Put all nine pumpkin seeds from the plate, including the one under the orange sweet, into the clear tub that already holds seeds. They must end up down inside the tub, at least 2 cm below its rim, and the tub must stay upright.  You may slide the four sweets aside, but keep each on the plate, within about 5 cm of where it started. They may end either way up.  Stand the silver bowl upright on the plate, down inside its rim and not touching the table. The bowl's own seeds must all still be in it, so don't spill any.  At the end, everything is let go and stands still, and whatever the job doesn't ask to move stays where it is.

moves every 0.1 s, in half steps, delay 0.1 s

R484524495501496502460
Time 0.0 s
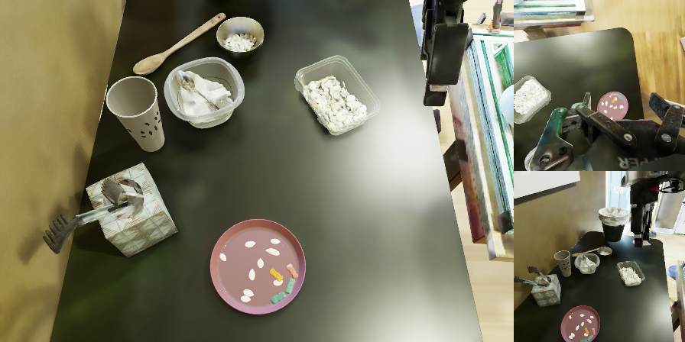C564 R552601326515595471478475406088e656514371

R465548489504492503460
R449570485505488504460
R456564485505490504460
R451568485505488504460
R447568486506488506470
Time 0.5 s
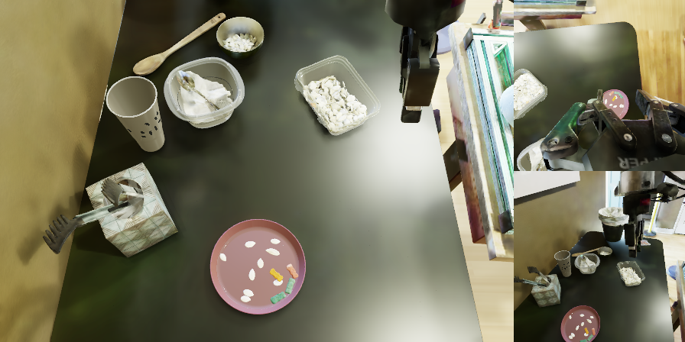C564 R547610324514595473481476405044e649514370

R440572485507486508481
R449556486506488506491
R447558486506486503500
R443560483505486504500
R435568481506486506500
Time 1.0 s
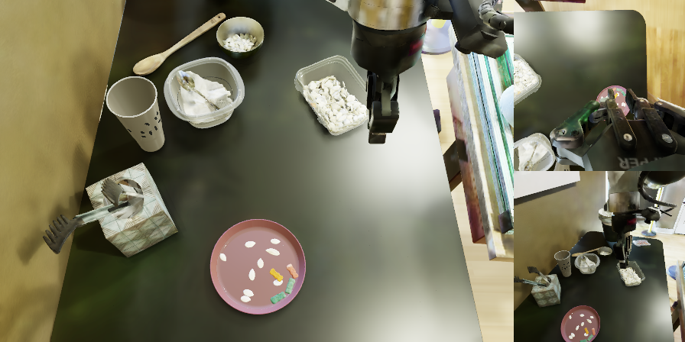C564 R539622322513596477488478403025e637514368

R446556484505488504500
R446560484505488504500
R440564482506486506500
R433570481507486508500
R446556484506488506500
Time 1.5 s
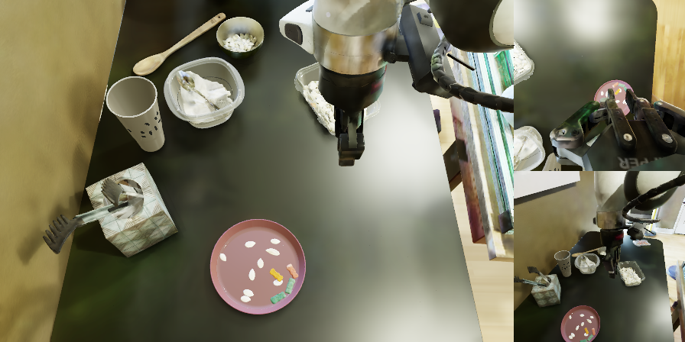C564 R530634319511597481495481402025e625516366

R445560482505488504500
R442564481505486504500
R435570481506484506500
R445558482503488505500
R442562481503488505500
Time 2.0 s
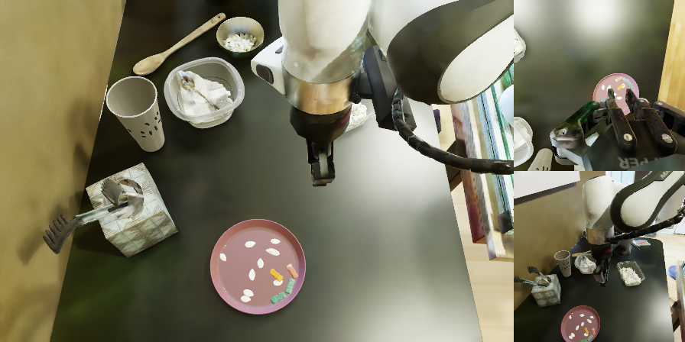C564 R522646317510598484502484401025e612521364

R440566482504486507500
R435572481506486506500
R446560484505488504500
R445564482505488504500
R440570485506488506500
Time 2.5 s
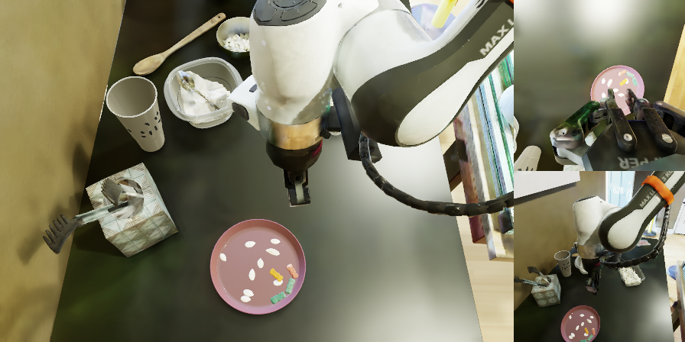C564 R513658313509599487509487401025e599528361

R435576485507486508500
R446564488506488506500
R446568488506488506500
R446572488506488506500
R441576488507486508500
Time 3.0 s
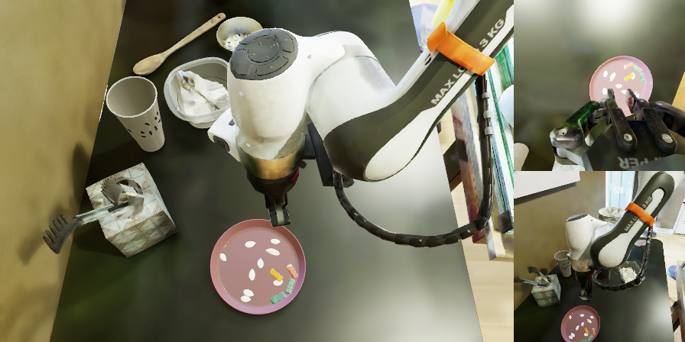C564 R507669311507599490515489402025e591536358

R450566491506488506500
R454562491506488506500
R459554492506490506500
R461546496504490507500
R466540496504492507500
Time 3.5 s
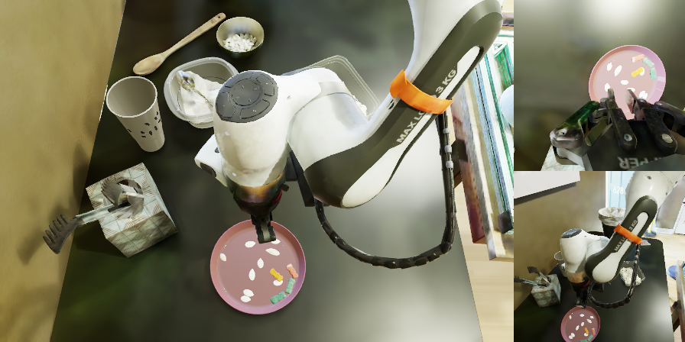C564 R501681309505600493520492402025e583544355

R470534498503492505500
R472526499505492504500
R475522500505494504500
R478520501505494504500
R479520500505494504500
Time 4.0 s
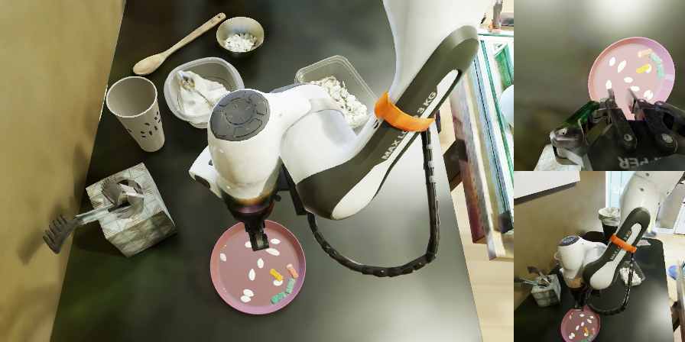C564 R498686308504600494523493403025e580548354

R479520500503494505500
R480516501502494504500
R483512502
R487506505
R487502505
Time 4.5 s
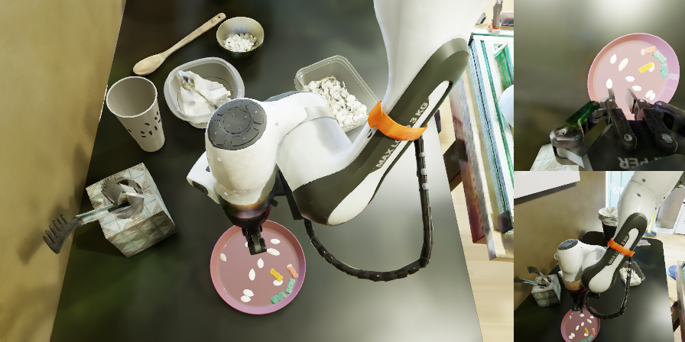C564 R497688308503600494524493403025e579551353

R489502506
R489502506
R491502505
R495502503
hold
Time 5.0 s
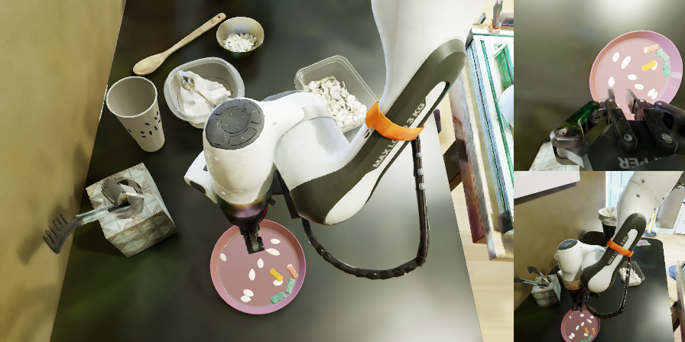C564 R496688309503600495526494404025e579551353

hold
hold
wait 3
R500524500
R500546500500502500500
R500548500
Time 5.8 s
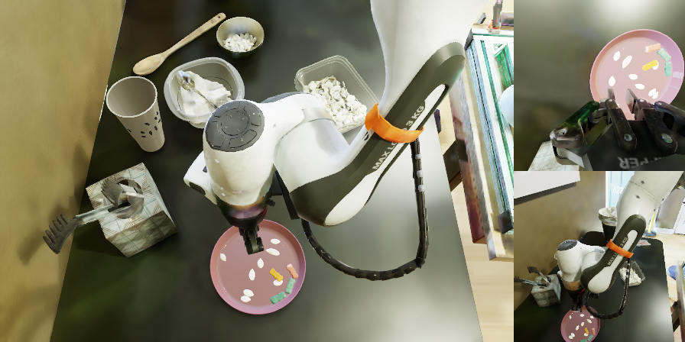C564 R496690309502600495526495404025e578552352

R499554498
R496550497
R495544496
R495538496
R496532497
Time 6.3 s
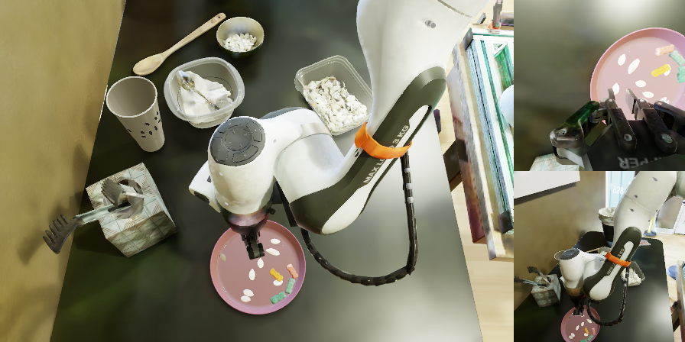C564 R496699309502600495526495404025e575558351

R496526497
R496522497
R496520497
R496520497
R497518499
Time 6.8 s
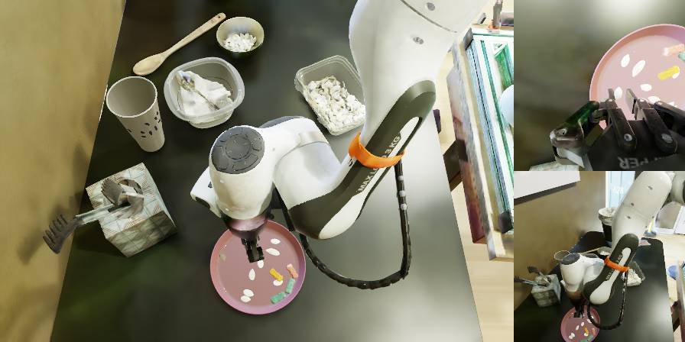C564 R496704309502600495526495404025e574561350

R497514499
R497508499
R499508498
R500508500
R500508500
R500508500
R500508500
R500508500
R500508500
R500508500
R500508500
R500508500
R500508500
R500506500500502500475
R500504500500502500475
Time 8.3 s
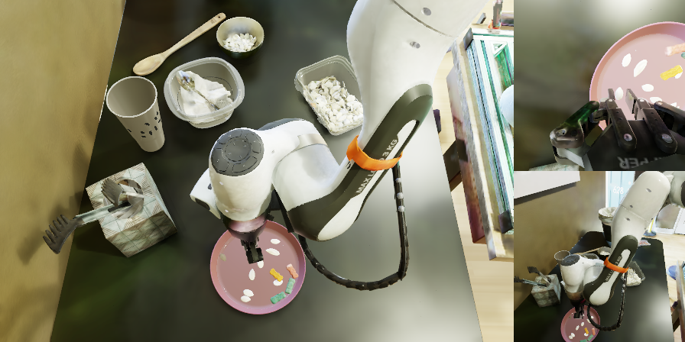C564 R495704308502600495526495404022e574562350

R500504500500502500479
R504504503502504499489
R502504504502504499491
R502504504502504499491
R504504503502502499491
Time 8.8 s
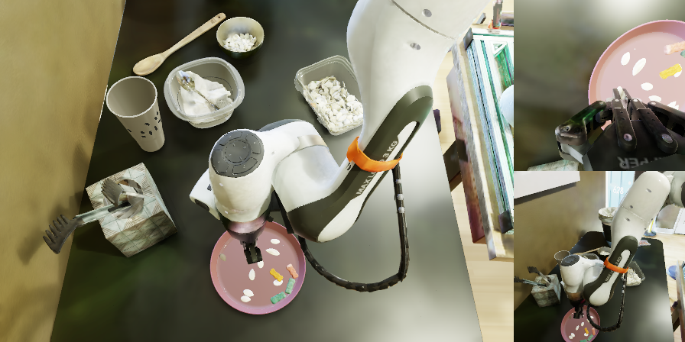C564 R495704308502600495526495404010e574561350

R504504503
R504504503
R504504503
R504504503
R504504503
R504504503
R504504503
R504504503
R512460518
R520416533
R536404553502504499491
R553398574
R573404588500506496491
R571428573
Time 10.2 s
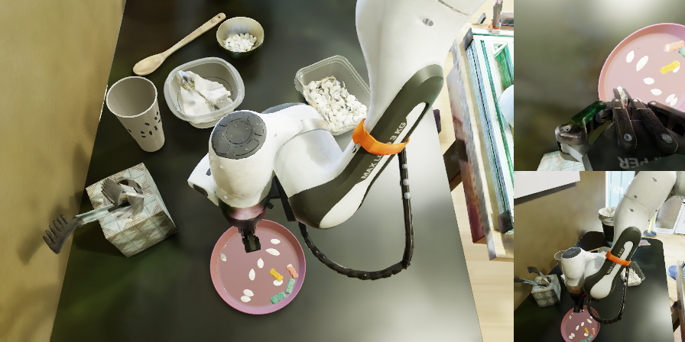C564 R495695315500600496524496403010e577555353

R575442576
R578452574499502498491
R584456580
R574458565499502498491
R572456570
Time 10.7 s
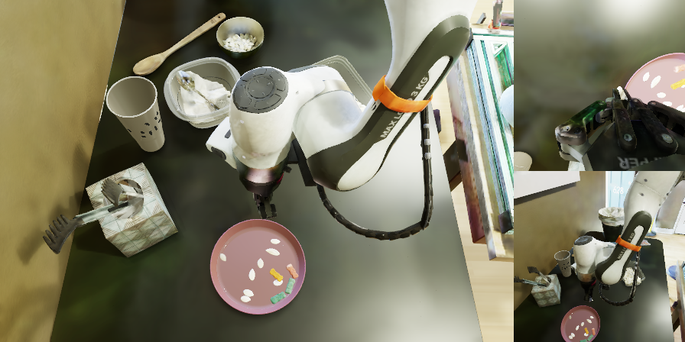C564 R504691329501600497521497402010e582544359

R572452575499504498491
R576452582
R568456568
R571456569498504501491
R572454570
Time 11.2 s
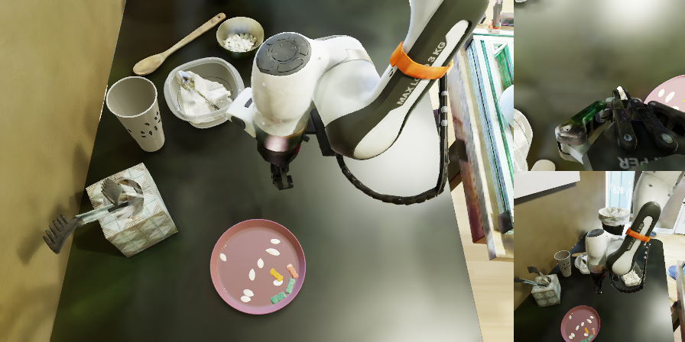C564 R511688340501600498519498402010e587538364

R578454578498504501491
R568458563
R570456567
R571458569497504499491
R576458577
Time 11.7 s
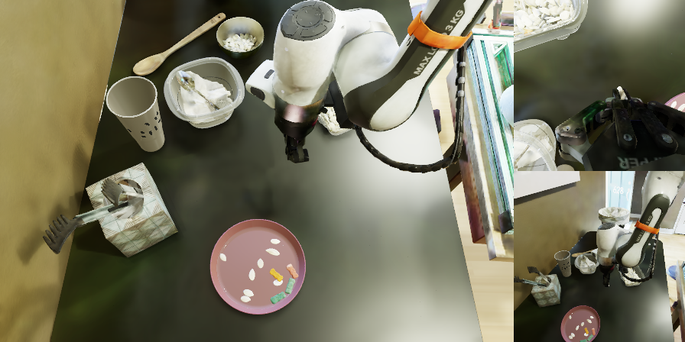C564 R520685354501600499517499401010e593532368

R565462562
R567462566498504501491
R570464567
R577466575498506501491
R566468560
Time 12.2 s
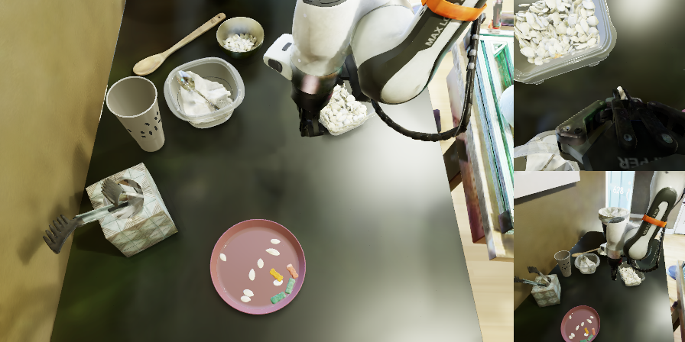C564 R527684366502600500515499401010e597529372

R566470564
R567470566497504504491
R574472574
R565472561
R566486560498504501491
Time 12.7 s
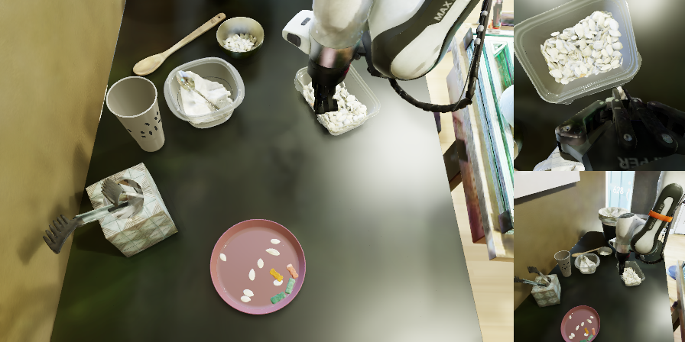C564 R535683379501600500512500401010e601526376

R565498561
R565510561498504501491
R555506548
R542520532498504501491
R530528513
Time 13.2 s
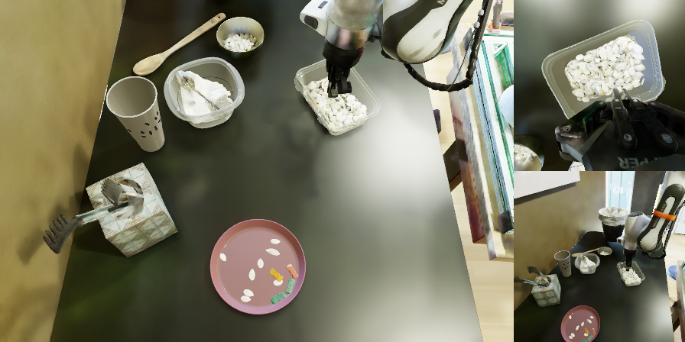C564 R542686390501600500510500400010e602526380

R523536506
R520536503498502501491
R518532504
R514524506
R512518505
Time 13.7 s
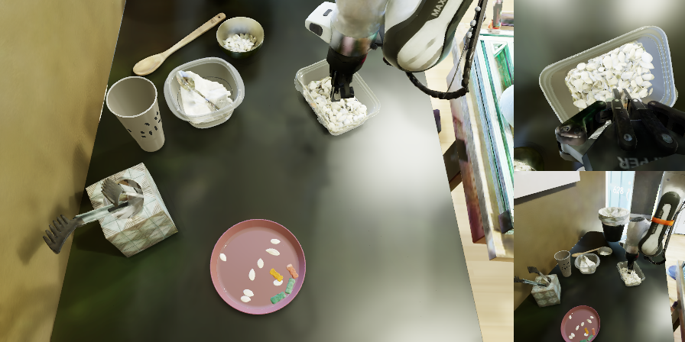C564 R544693390501600500509500400010e597529382

R509514504
R507512505500502500491
R506512506
R505508504
R505502502
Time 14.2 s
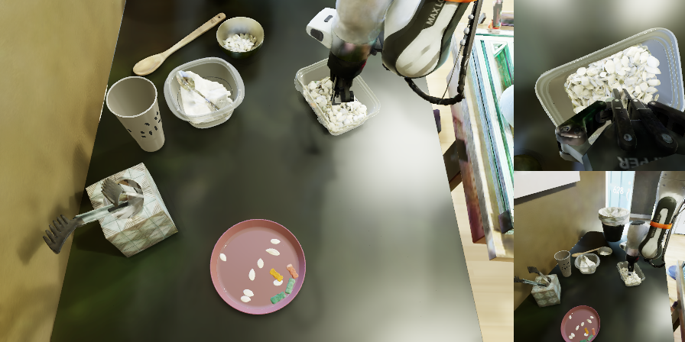C564 R545696391501600500509500400010e594531382

R504498500
R505494497
R505492497
R505490497
R506492499
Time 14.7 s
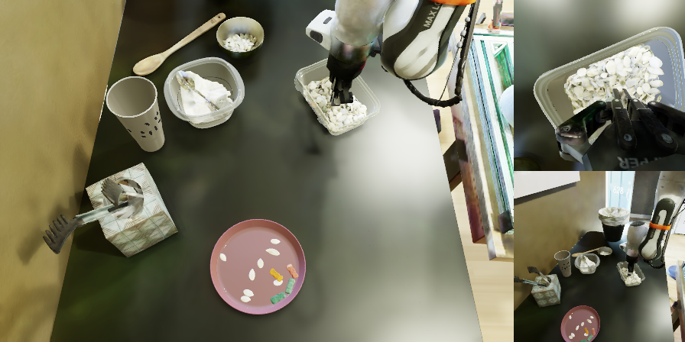C564 R545697391501600500508500400010e593532382

R506492499
R506492499
R506492499
R506492499
R505492497
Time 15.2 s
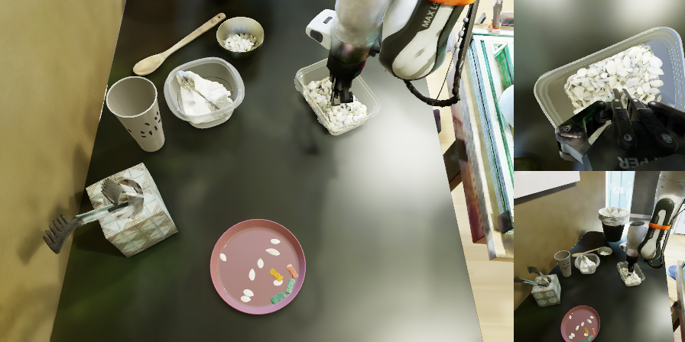C564 R545696391501600500508500400010e594532382

R504492498
R504494498
hold
hold
hold
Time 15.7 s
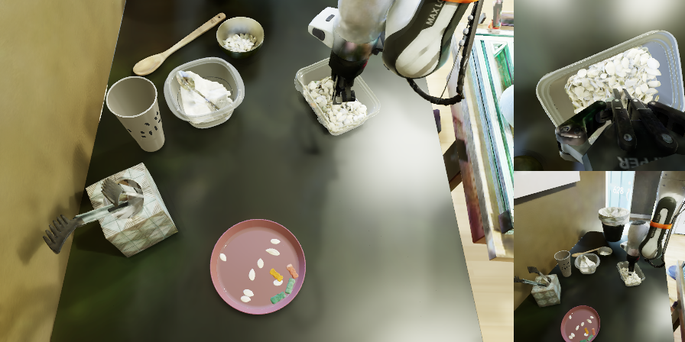C564 R546695391500600500508500400010e595531382

hold
hold
R499502498500500500514
R499502498500500500508
R496458493498504501508
R492412486
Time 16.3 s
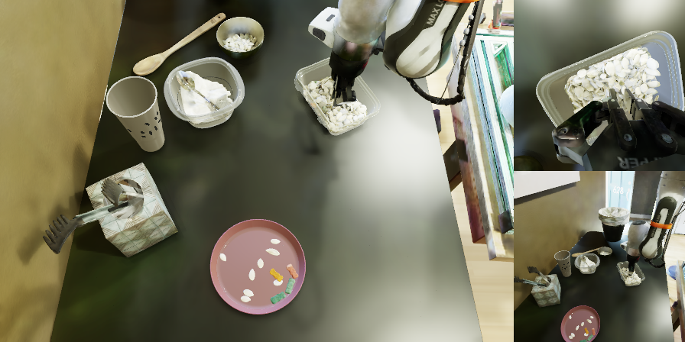C564 R546695391500600500508500400020e597529381

R482402462498506501500
R474404444498508501500
R472422427498508501500
R470454414499510498500
R469480412499510498500
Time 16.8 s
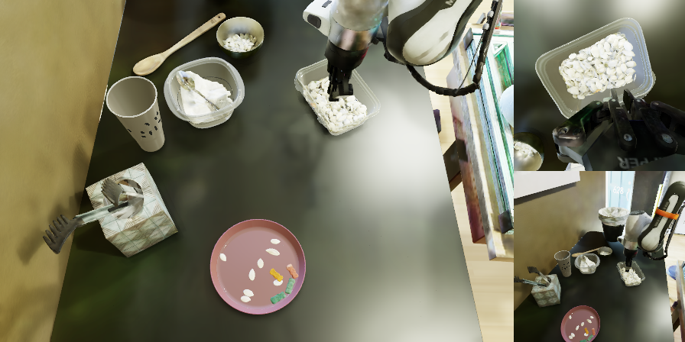C564 R540680381499600499507499400017e606523377

R461496412499510498500
R465504439499508498500
R459508440501508497500
R453514439501510497500
R447520426500510496500
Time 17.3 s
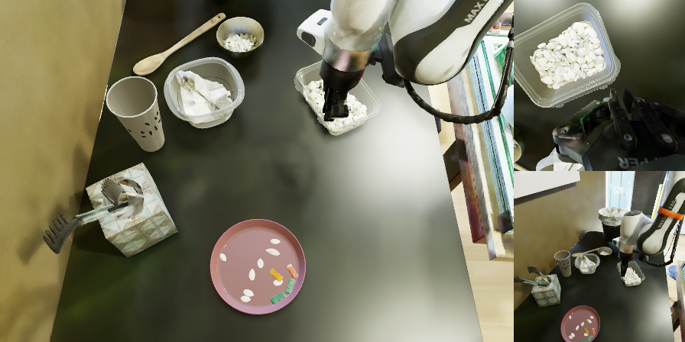C564 R535678367498600498504498400017e607523372

R454520441500508496500
R453526439501508497500
R450528436501508497500
R447530426501508497500
R454528441501508497500
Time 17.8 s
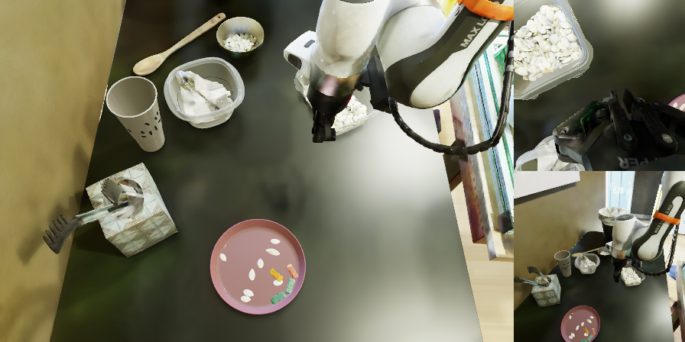C564 R529679354498600497501498400017e602525368

R452532437501508497500
R450534436501508497500
R445536427503508496500
R455532442503508496500
R452534437503508496500
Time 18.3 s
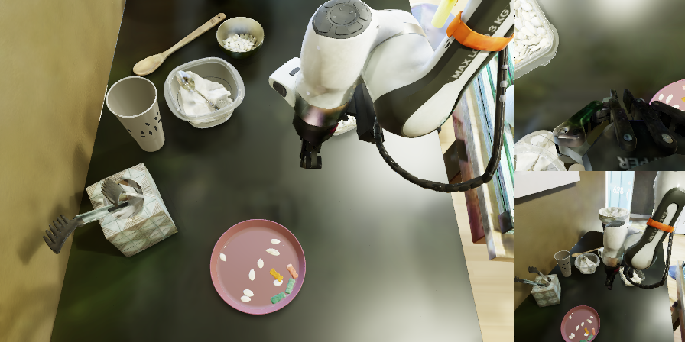C564 R522681341497600497499497400017e597529363

R450536436503508496500
R443538428503508496500
R453534446503508496500
R451540442504508498500
R449544439504508498500
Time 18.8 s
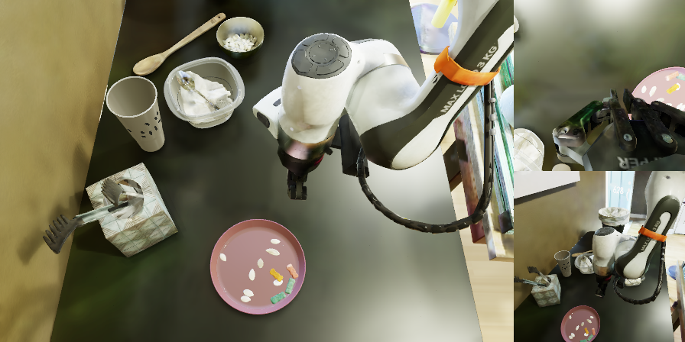C564 R516684328498600496496496400017e592534357

R447546435504508498500
R454544448504506498500
R458550457504506498500
R462552468504508498500
R466552475504508498500
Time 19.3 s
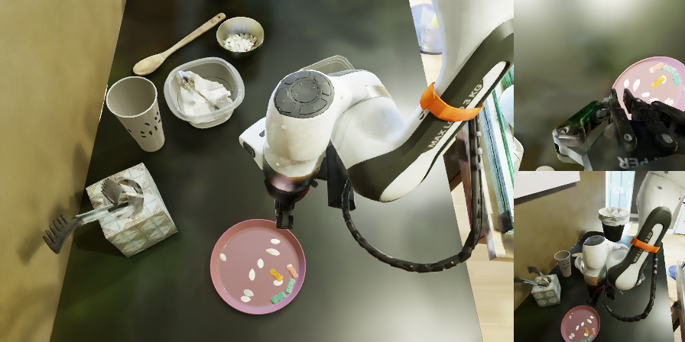C564 R510688317497600495494495400017e587541352

R469550480504506498500
R473546483504506498500
R475540486504506498500
R478536489505506497500
R479534491505506497500
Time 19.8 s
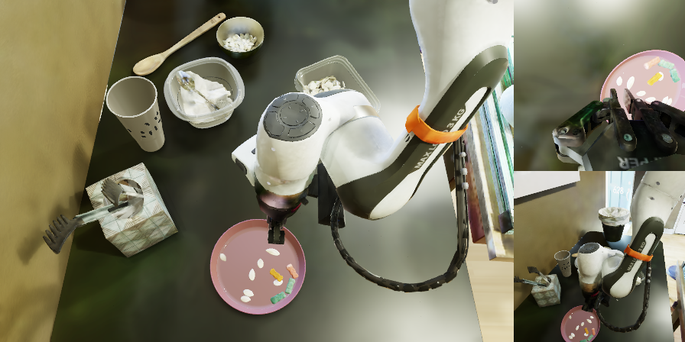C564 R508692313497600495493495400017e585545349

R480534493505506497500
R480534493504506498500
R483532498504504498500
R486530503504504498500
R488526507504504498500
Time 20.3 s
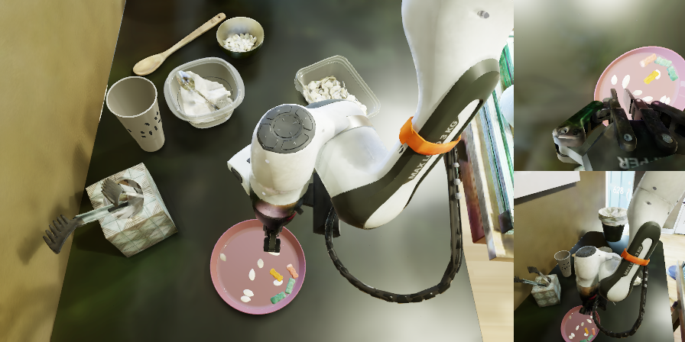C564 R506694310498600495493495400017e583547348

R489524506504504498500
R490522507504504498500
R490522507504504498500
R492520507504504498500
R494516506
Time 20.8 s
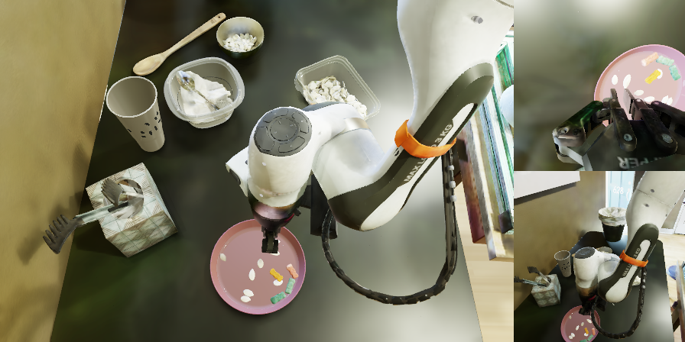C564 R506696311498600495491495401017e582549348

R495508503
hold
hold
R501494502
R503496501
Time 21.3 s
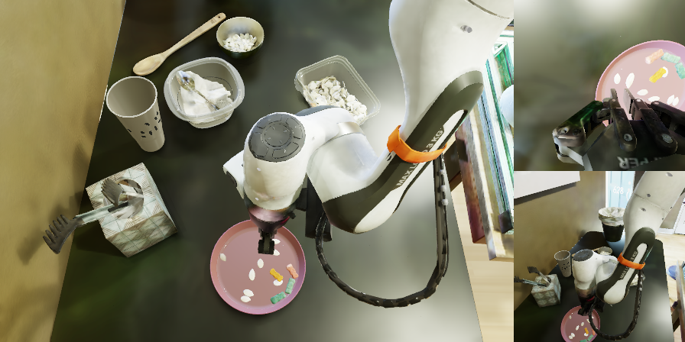C564 R504697311498600496490496401017e581550347

R504496503
R504496503
R504496503
R504496503
R504496503
R504496500
R512508498
R520516496
R526522493
R522522495
R513524495
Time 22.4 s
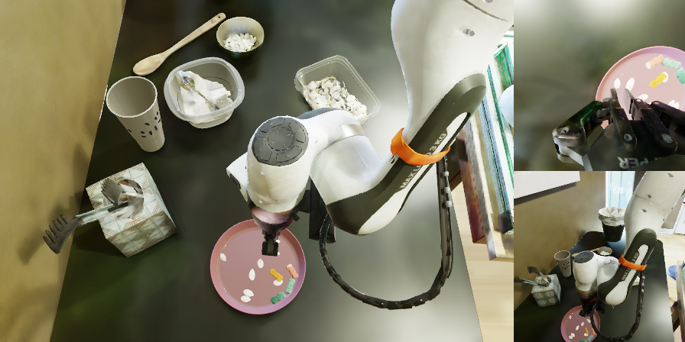C564 R508699311500600497491497400017e581551347

R503524496
R497528499
R495532498
R494534497
R494532497
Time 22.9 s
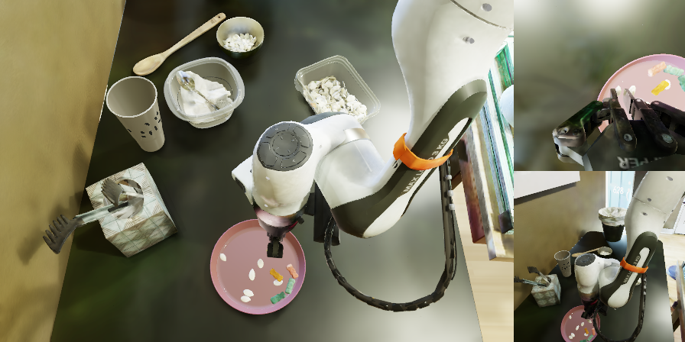C564 R509701311501600497491497400017e581551346

R491526496
R488520495
R487516493
R487514493
R487514493
R487514493
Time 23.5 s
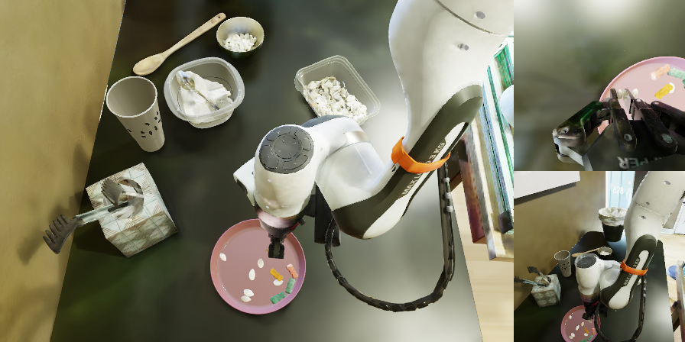C564 R509703311500600497491497400017e580553346

R490512494
R491510496
R494506497
R497502499
hold
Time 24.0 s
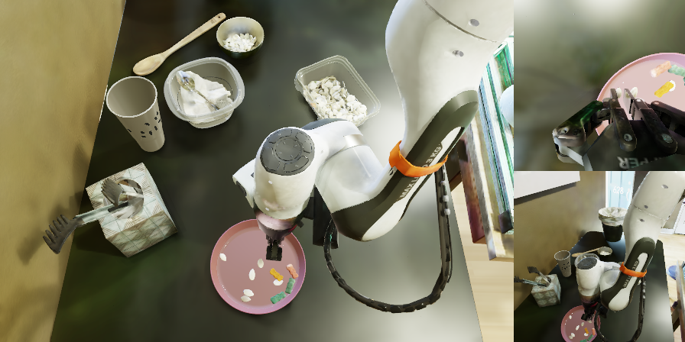C564 R508704310498600496491496401017e580554345

hold
R501502502500500500483
R501502502500500500483
R501502502500500500486
R501502502500500500491
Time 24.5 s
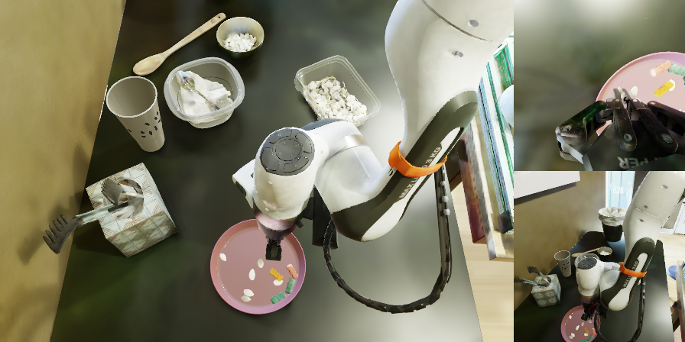C564 R508704310498600496491496401009e580553346

R501502502500500500491
R501502502500500500491
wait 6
R507460517
R514416531
R525402555502492499491
R538394570502484499491
R552400583501478497491
R552422567500480496491
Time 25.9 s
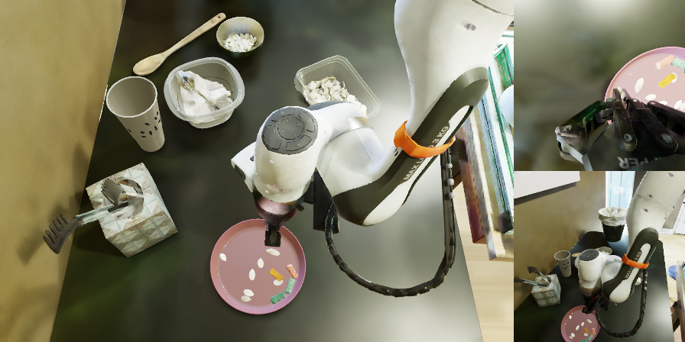C564 R508696318496600497494497400009e583547349

R556438570500480496491
R559446571500476496491
R561450579500474496491
R551454561499478498491
R549452565500478500491
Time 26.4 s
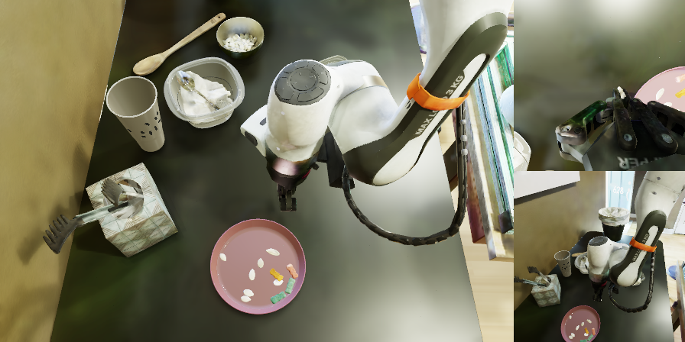C564 R514691332499600498504498400009e587539357

R549452566498476501491
R553450574498474501491
R545454558498478501491
R544452565498478501491
R545452567498476501491
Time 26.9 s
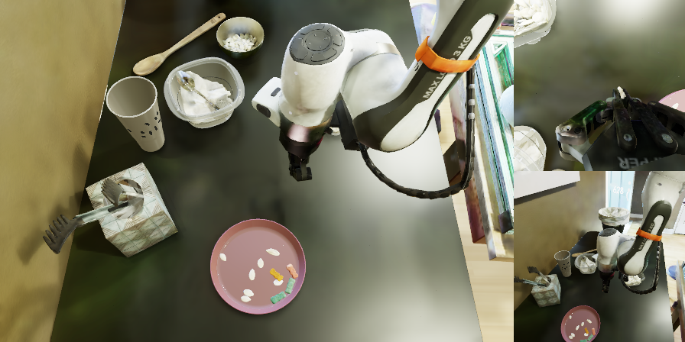C564 R520688346500600498516498401009e591534365

R550450575498472501491
R541454560499478503491
R544454565499478503491
R545456567501476502491
R550456575501472502491
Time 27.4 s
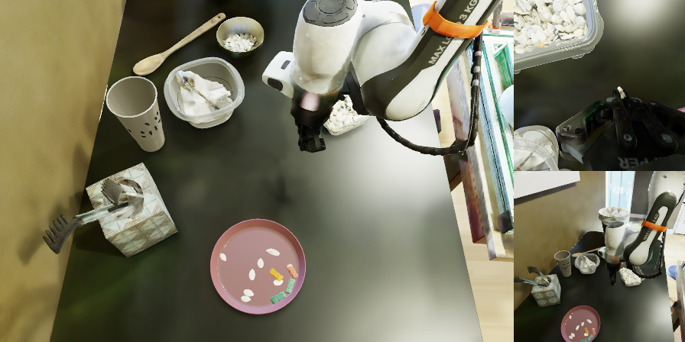C564 R525686358500600498526498403009e595530370

R541458560499478503491
R541460564499478503491
R542462566499476503491
R545464576499474503491
R538466559499478503491
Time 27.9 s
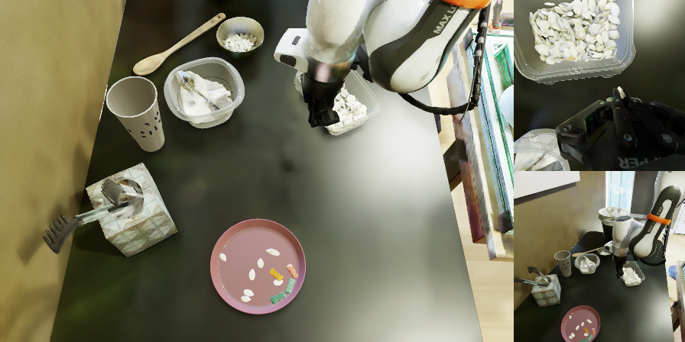C564 R531684372501600499537498407009e599527376

R539466563501478502491
R540468565501476502491
R543468575502472504491
R537468560500478504491
R537484564500478504491
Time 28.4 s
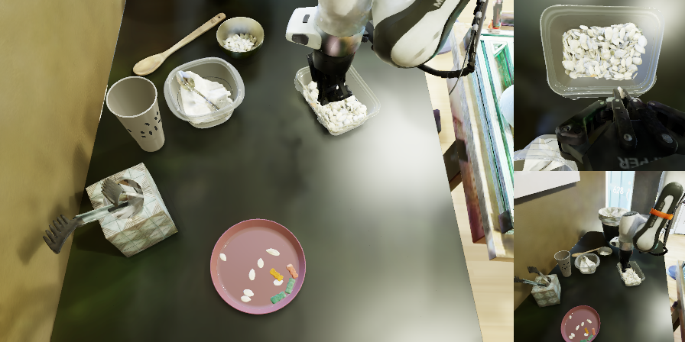C564 R537683386501600499548498412009e603526381

R539498563502476504491
R537508564501474502491
R529506550501478502491
R518518533501480502491
R509528518501482502491
